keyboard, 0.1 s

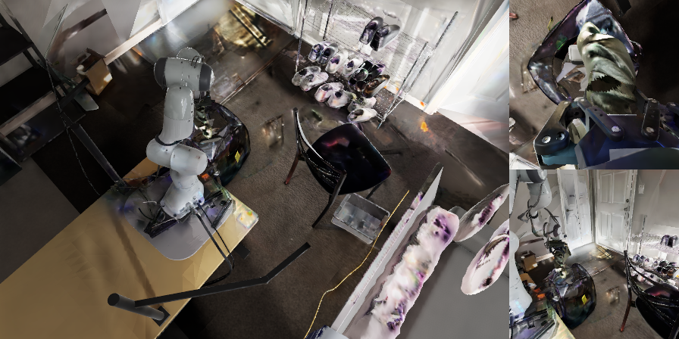R -316 1509 1219, -8 100 5, -98 -7 -19, 75. Camera 1504, 1 88 48, 100 -1 0

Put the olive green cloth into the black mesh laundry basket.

> x38
